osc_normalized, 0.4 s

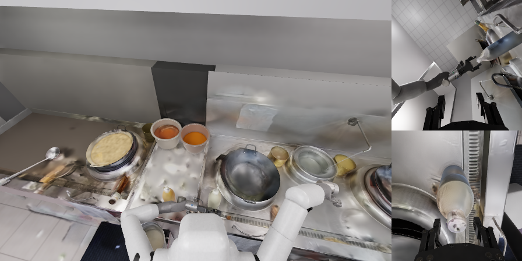R 331 -643 278, 0 0 -100, -98 18 0, 54. L 272 -105 264, -25 -96 9, 51 -21 -83, 51. Camera -52 33 1324, 70 2 -71, 3 -100 0

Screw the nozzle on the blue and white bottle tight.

[0.008, 0.011, -0.053, 0.000, 0.000, 0.000, -0.49, 0.000, 0.000, 0.000, 0.000, 0.000, 0.000, -0.43]
